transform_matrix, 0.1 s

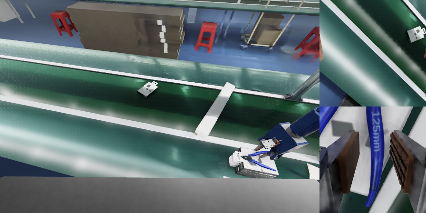R 234 -445 114, 0 1 -100, 99 16 0, 26. L 282 482 678, 56 0 -83, 47 -83 31, 75. Base. Camera 23 -1 684, 64 0 -77, 1 -100 0
right matrix: -0.162 0.987 -0.002 0.234 0.987 0.162 0.006 -0.445 0.006 -0.001 -1.000 0.114; gripper: 0.026
left matrix: 0.687 0.465 0.558 0.282 0.560 -0.829 0.001 0.482 0.463 0.312 -0.830 0.678; gripper: 0.075
base: 0.000 0.000 0.000

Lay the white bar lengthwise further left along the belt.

right matrix: -0.160 0.987 -0.005 0.234 0.987 0.160 0.005 -0.446 0.006 -0.004 -1.000 0.117; gripper: 0.027
left matrix: 0.687 0.464 0.559 0.282 0.559 -0.829 0.001 0.481 0.464 0.311 -0.829 0.678
